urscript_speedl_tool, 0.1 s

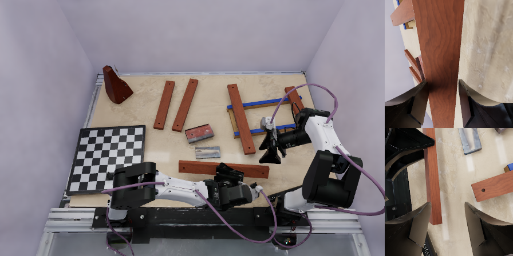R 236 818 364, -82 58 2, 18 22 96, 57. L 95 877 319, 34 58 74, -3 79 -61, 46. Camera 963, -3 86 51, 100 3 0

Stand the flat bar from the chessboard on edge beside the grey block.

speedl(in_tool([0.000, 0.000, 0.000, 0.00, 0.00, 0.00]), a=5) # right
rq_move(89) # right
speedl(in_tool([0.000, 0.000, 0.000, 0.00, 0.00, 0.00]), a=5) # left
rq_move(254) # left
